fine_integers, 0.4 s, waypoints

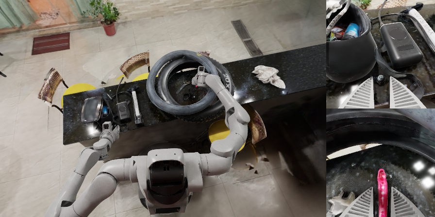R 716 -295 25, 55 -10 -83, -17 -98 1, 30. L 361 322 35, 67 0 -75, 0 -100 0, 29. Camera -130 14 1231, 46 -2 -89, -6 -100 -1
71578,-29502,2497,29401,-2550,8985,3032,36142,32167,3458,29325,67,11200,2924

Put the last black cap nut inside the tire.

71583,-29492,2500,29403,-2569,8993,3142,37207,32370,2264,29316,122,11245,3008
